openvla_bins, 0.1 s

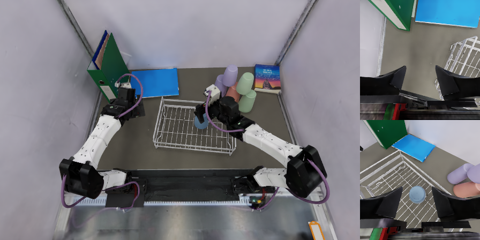R 110 -61 890, -55 -47 69, 80 -54 27, 86. L -243 -36 909, -18 -20 96, 97 -20 14, 86. Camera 944, -4 -49 -87

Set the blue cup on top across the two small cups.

128 128 128 127 128 128 255 128 128 128 128 128 128 255
